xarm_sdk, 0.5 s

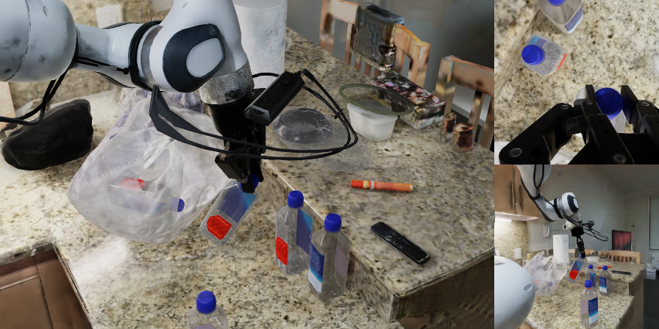R 517 117 265, 17 -16 -97, -85 -52 -7, 31. Camera 60 -622 886, 43 71 -56, 86 -52 0
arm.set_servo_cartesian([516.7, 116.6, 264.7, -176.1, -13.1, -59.1])
arm.set_gripper_position(296)

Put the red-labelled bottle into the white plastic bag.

arm.set_servo_cartesian([551.1, 190.7, 265.6, -178.4, 2.8, -62.5])
arm.set_gripper_position(2)
